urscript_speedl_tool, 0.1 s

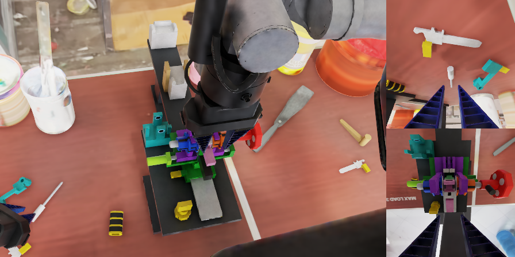R 114 565 333, -1 100 3, 97 0 26, 37. L -240 808 282, 24 86 44, -88 0 47, 25. Camera 856, 11 83 54, 99 -14 0

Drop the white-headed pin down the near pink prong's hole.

speedl(in_tool([-0.003, -0.001, 0.077, 0.00, 0.00, 0.00]), a=5) # right
rq_move(160) # right
speedl(in_tool([0.000, 0.000, 0.000, 0.00, 0.00, 0.00]), a=5) # left
rq_move(194) # left
